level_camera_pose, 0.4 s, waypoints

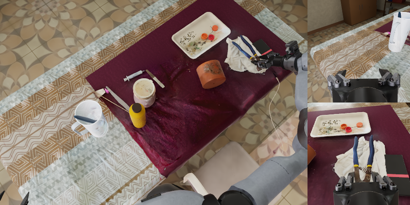R 510 1097 660, -39 76 52, 82 2 58, 46. L -501 977 31, 4 59 80, 100 0 -4, 90. Camera 1158, 0 93 37, 100 0 0
R627774415461576552582502558046 L375744258504559580600500496090

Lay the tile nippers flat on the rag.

R631776417463577553582500557001
